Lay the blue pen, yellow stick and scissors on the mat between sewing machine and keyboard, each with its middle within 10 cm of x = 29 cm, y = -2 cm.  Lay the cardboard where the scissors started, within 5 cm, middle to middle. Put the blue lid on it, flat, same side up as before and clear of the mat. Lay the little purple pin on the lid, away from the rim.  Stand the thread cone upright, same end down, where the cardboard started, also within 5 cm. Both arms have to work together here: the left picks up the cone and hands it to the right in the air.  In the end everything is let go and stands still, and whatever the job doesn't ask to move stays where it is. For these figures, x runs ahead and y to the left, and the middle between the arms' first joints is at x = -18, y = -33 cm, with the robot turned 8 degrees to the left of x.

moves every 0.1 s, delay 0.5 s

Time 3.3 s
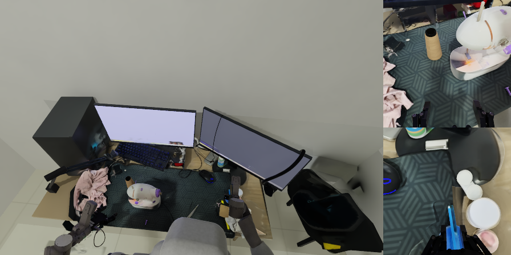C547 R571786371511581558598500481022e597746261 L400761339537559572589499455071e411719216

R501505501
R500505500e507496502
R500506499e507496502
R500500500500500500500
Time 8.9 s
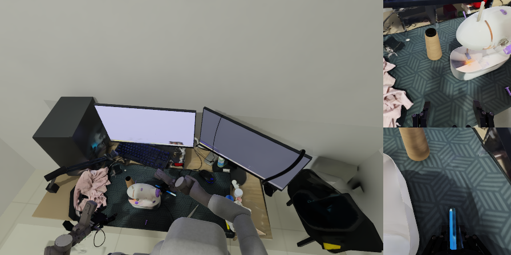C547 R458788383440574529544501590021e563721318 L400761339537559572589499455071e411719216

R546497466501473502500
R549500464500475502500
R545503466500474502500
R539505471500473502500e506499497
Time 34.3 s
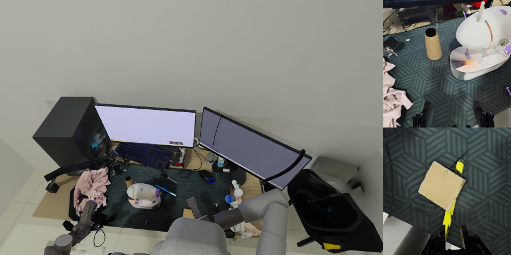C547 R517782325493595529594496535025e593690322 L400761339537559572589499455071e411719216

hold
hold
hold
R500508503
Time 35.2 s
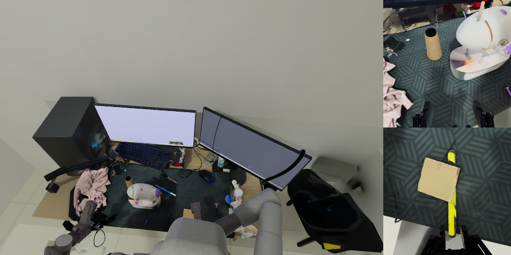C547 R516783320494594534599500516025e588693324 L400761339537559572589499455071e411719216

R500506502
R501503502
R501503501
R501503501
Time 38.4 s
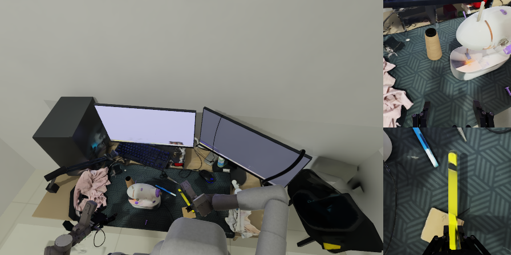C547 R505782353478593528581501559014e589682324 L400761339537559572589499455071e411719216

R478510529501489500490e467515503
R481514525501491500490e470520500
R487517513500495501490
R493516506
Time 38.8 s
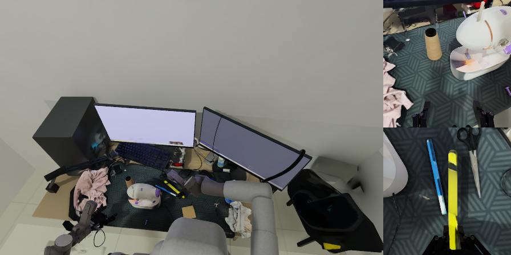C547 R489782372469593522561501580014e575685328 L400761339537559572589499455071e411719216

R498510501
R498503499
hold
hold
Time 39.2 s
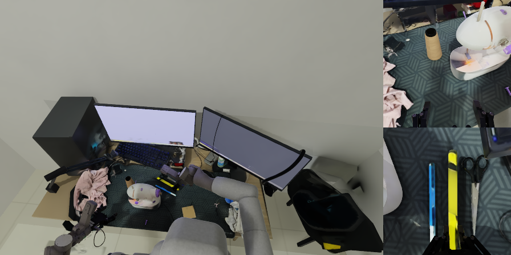C547 R480786383466592518547500588014e563689329 L400761339537559572589499455071e411719216

hold
hold
R499499500500499500514
R500498500500499500513
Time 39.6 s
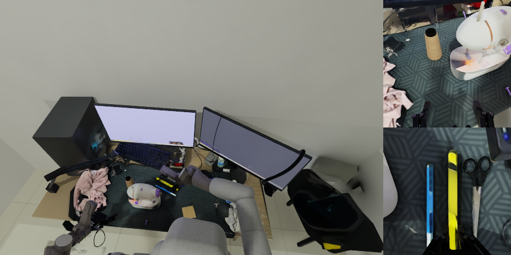C547 R480790384465592518546500589014e560692329 L400761339537559572589499455071e411719216

R504488499500500499510
R508479499
R525474496499500497500e529489500
R543474492497500494500e539487498
R553481491496500494500
R556487490496499493500
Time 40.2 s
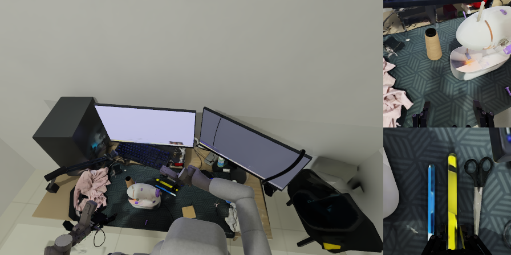C547 R479789383466592517546501589024e561691329 L400761339537559572589499455071e411719216

R560494490496500492500
R560495490497500492500
R561497489497500492500
R561499489496500492500
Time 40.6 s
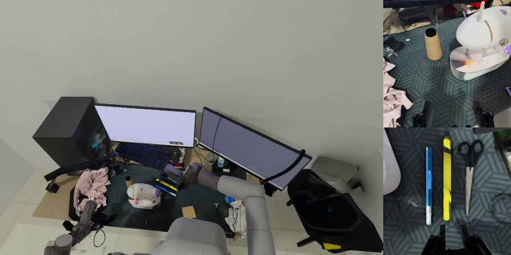C547 R492781380471595514546501589025e571686329 L400761339537559572589499455071e411719216

R561501489496500492500
R561502489496500492500
R561503488496500492500
R560503488496501492500
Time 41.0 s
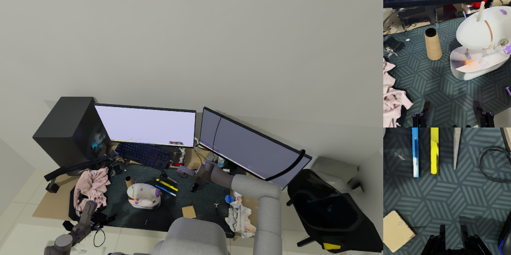C547 R515778376482598509545500589025e584679326 L400761339537559572589499455071e411719216

R555504488496501492500
R550504490497500493500
R540503491498500495500e517502489
R534502493498500496500e517506490
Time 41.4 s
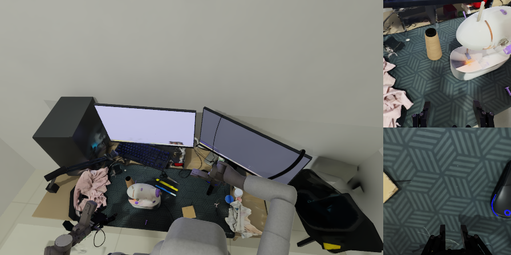C547 R540780371493600503544501590025e594673322 L400761339537559572589499455071e411719216

R521502493498501498500
R514502495498501498500
R507501497
R503499500
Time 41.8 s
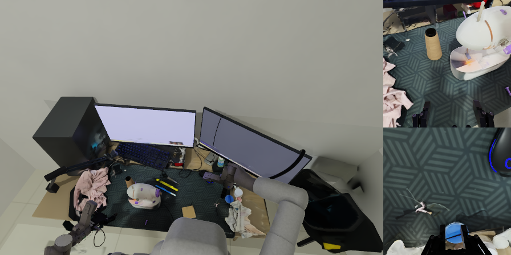C547 R562781367504600498544500590025e600670318 L400761339537559572589499455071e411719216

R501498501
R501499501
hold
hold
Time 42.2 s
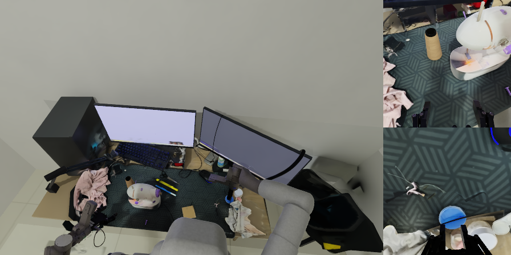C547 R570782365508600496545500590025e604671315 L400761339537559572589499455071e411719216

R501502501500500500540
R500505501500500500540
R500507500500500500532
R499508499500500500513
R499508499e503512499
R499507500e504512499
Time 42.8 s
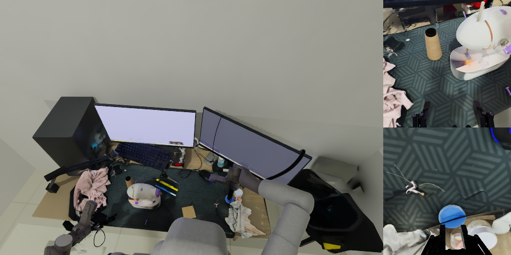C547 R570782365508600496545500589031e604671315 L400761339537559572589499455071e411719216

R498508498
R499509499
R500508500
R499507500
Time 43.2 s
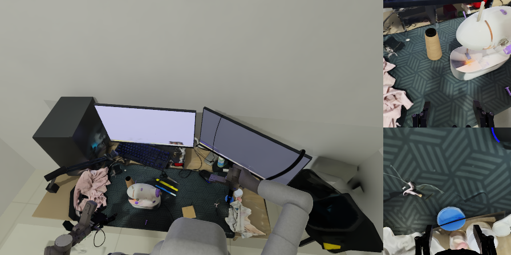C547 R570784366508600496544500590068e604672316 L400761339537559572589499455071e411719216

R499508500
R499506500
R499506499
R499507500
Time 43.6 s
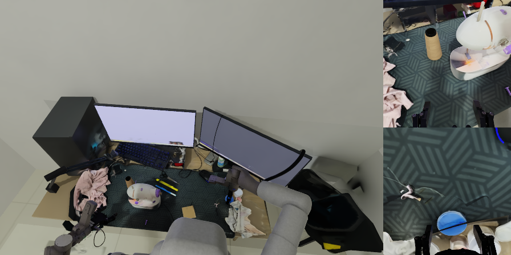C547 R570787365508600496545500589069e605675316 L400761339537559572589499455071e411719216

R499506499
R499503500
hold
hold
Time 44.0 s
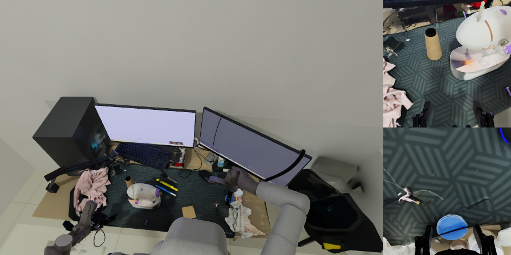C547 R570790365508600496545500589069e604677316 L400761339537559572589499455071e411719216

hold
hold
hold
hold
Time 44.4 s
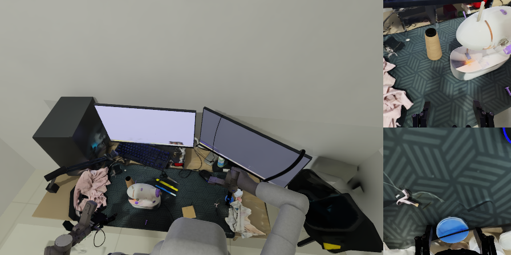C547 R570791365508600496545500589069e604678316 L400761339537559572589499455071e411719216

hold
R500500500500500500460
R500500500500500500460
R501500499500500500460
R501501499500500500460
R501501499500500500460
R501500499500500500460
R495490499500498500490
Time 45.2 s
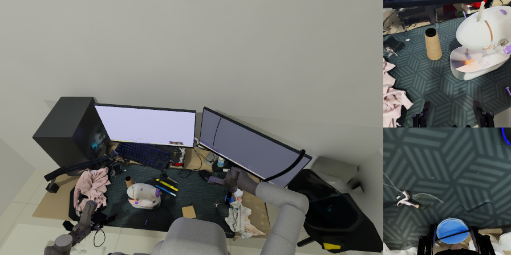C547 R569791366508600496545500589055e604678316 L400761339537559572589499455071e411719216

R488479499500496500490
R469473498500488500490
R454474496500482500490
R443484487500479500490
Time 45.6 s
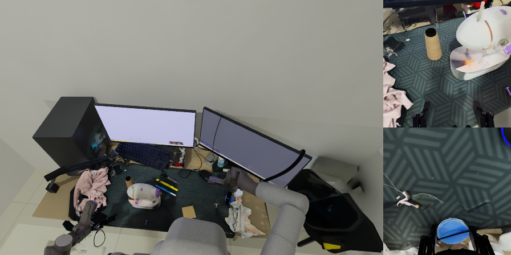C547 R569791366508600496545500589052e604678316 L400761339537559572589499455071e411719216

R441493483501478500490
R439499479500478500490e472503514
R439501479500479500490e469504515
R439503476499479501490
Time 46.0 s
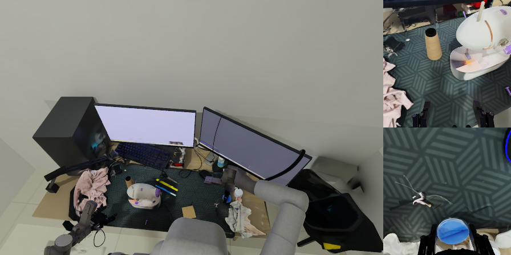C547 R561784364508600496535501594052e601674318 L400761339537559572589499455071e411719216

R441502476499479501490
R448502479500481500490
R453504482500482500490
R463509485499486500490
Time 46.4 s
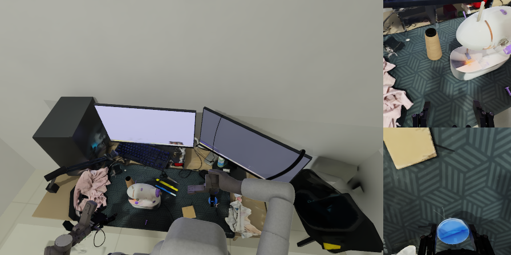C547 R538781358509600500505500600052e589671323 L400761339537559572589499455071e411719216

R470513489500489500490
R482515493500493500490
R492516495499497500490e494520502
R498510499e501515501
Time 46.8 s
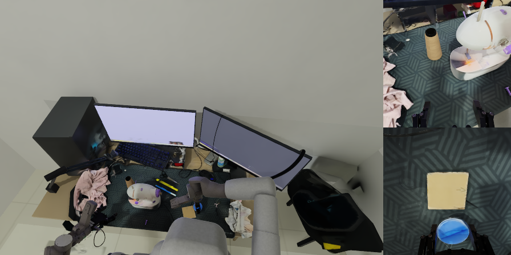C547 R516783349508600502477500597052e575672328 L400761339537559572589499455071e411719216

R499504497
hold
hold
hold
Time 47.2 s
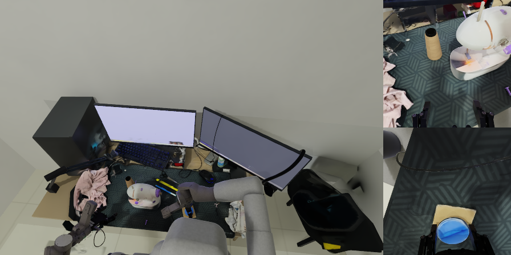C547 R505788345508600503463500593052e565675329 L400761339537559572589499455071e411719216

R500498500500500500514
R500497500500500500512
R499488500500501501510
R497479500500501503500
R480475497499504510500e520502498
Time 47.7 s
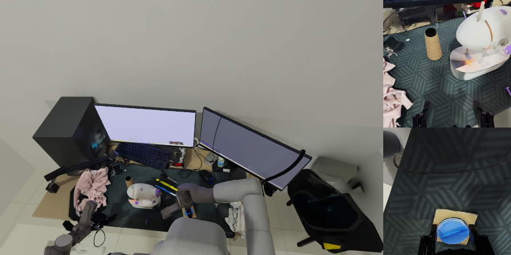C547 R505790345508600503463500593052e565679330 L400761339537559572589499455071e411719216

R465475493498507517500e526515497
R455483488496509523500
R452490486496510524500
R448497484496510522500
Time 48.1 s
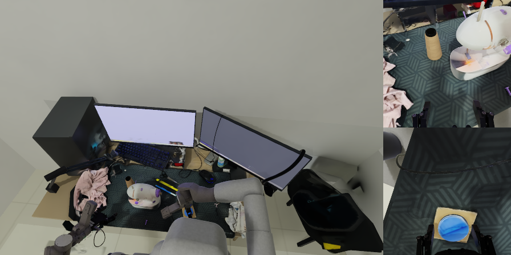C547 R504787344506600502464500593063e567679329 L400761339537559572589499455071e411719216

R444501481495508521500
R447504481495508522500
R453505484495510524500
R458506485495510522500
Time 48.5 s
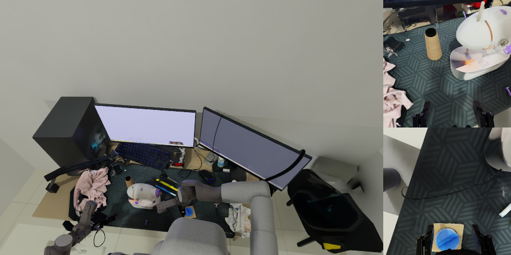C547 R490778342481598500475495597063e575685328 L400761339537559572589499455071e411719216

R460507485495508520500
R464506487496506517500
R471507490497506513500e493534482
R478505492498504510500e494526485
